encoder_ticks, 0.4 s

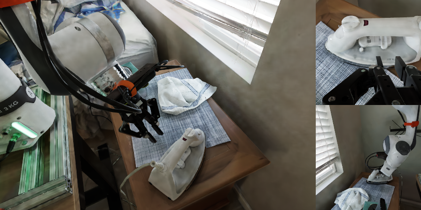R joints -16 17 -10 -155 -140 150 -3, 331 -218 129, 30 -55 -78, -89 -46 -2, 26. Camera 273 -488 551, 19 65 -74, 91 -40 -12
1865,2239,1936,288,459,3759,2016,26

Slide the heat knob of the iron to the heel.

done
